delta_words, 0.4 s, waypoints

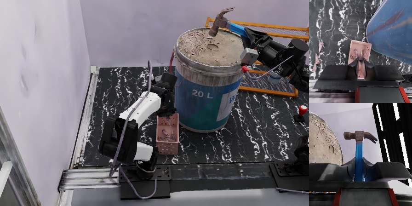R 309 514 970, -74 -29 61, 27 -96 -13, 25. L 49 865 953, 9 74 67, 97 -22 12, 14. Camera 997, 0 65 76, 100 0 0

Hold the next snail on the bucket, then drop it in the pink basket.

R close 25 L left 2 down 44 near 1 tipaway 0 close 14
